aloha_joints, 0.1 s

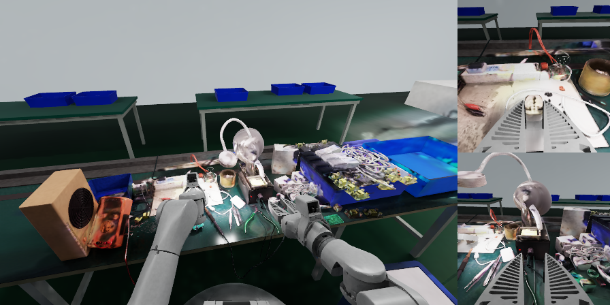R joints -104 -7 -2 -139 2 -34 9, 369 -150 116, 91 24 -34, 25 -97 0, 39. L joints 68 -6 10 -108 -13 54 31, 508 176 30, 79 15 -59, 19 -98 -1, 33. Base. Camera -120 24 614, 86 0 -50, 0 -100 0
[1.186, -0.101, 0.174, -1.877, -0.223, 0.943, 0.537, 0.27, -1.811, -0.130, -0.029, -2.424, 0.034, -0.599, 0.161, 0.33, 0.000, 0.000, 0.000]

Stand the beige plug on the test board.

[1.188, -0.101, 0.175, -1.875, -0.223, 0.939, 0.537, 0.19, -1.811, -0.130, -0.029, -2.424, 0.034, -0.599, 0.161, 0.33, 0.000, 0.000, 0.000]
